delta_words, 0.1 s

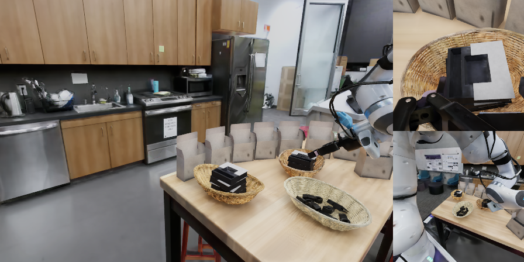R 455 342 775, -65 62 45, 66 17 73, 88. Camera 423, 0 31 95, 100 -1 0

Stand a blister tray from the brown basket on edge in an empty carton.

R left 4 down 4 near 3 tipaway 1 close 1
